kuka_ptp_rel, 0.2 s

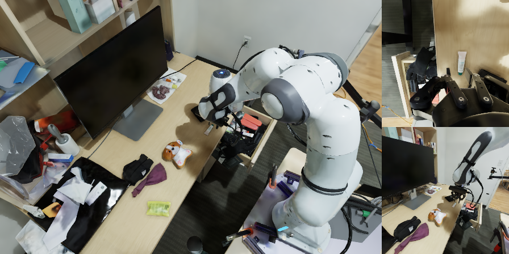R joints -11 23 -9 -131 10 153 57, 495 -187 55, 0 2 -100, 99 10 0, 38. Camera 158 441 1056, 35 -45 -82, -79 -61 0

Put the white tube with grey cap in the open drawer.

PTP_REL {A1 0.90, A2 0.21, A3 -0.42, A4 0.42, A5 -0.18, A6 -0.50, A7 1.73}
GRIP(38.5)
